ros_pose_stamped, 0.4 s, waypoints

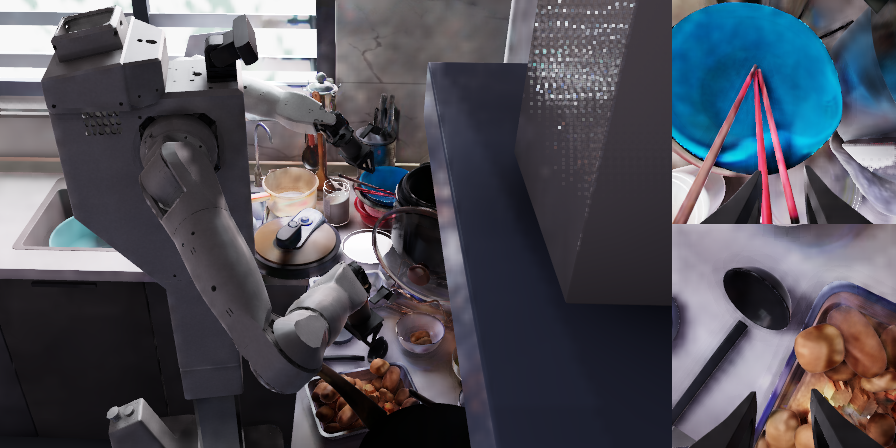R 390 -181 122, 22 10 -97, 51 -86 3, 33. L 500 442 236, 56 13 -82, 41 -90 13, 25. Camera 150 -1466 1356, 11 82 -56, 99 -13 0
right_pose: {position: {x: 0.3904, y: -0.1805, z: 0.1223}, orientation: {x: -0.957, y: -0.265, z: -0.118, w: 0.019}}
right_gripper: {position: 0.0334}
left_pose: {position: {x: 0.4998, y: 0.4420, z: 0.2357}, orientation: {x: -0.928, y: -0.221, z: -0.301, w: 0.001}}
left_gripper: {position: 0.0252}

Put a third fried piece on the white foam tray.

right_pose: {position: {x: 0.3781, y: -0.3080, z: 0.1170}, orientation: {x: -0.989, y: -0.131, z: -0.064, w: 0.011}}
right_gripper: {position: 0.0331}
left_pose: {position: {x: 0.4998, y: 0.4422, z: 0.2359}, orientation: {x: -0.928, y: -0.220, z: -0.301, w: 0.001}}
left_gripper: {position: 0.0261}
